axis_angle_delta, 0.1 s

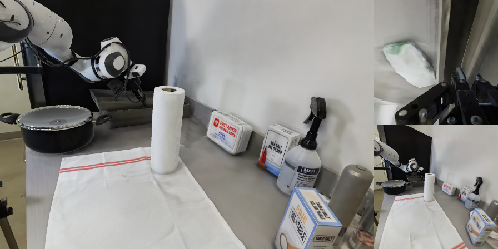R 766 447 91, 48 -1 -88, 2 100 1, 10. Camera 337 -531 448, 54 75 -39, 83 -55 9

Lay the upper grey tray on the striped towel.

position: -0.4 -0.7 4.9; rotation: -0.82 0.32 -0.49 0.5; gripper: 0.0
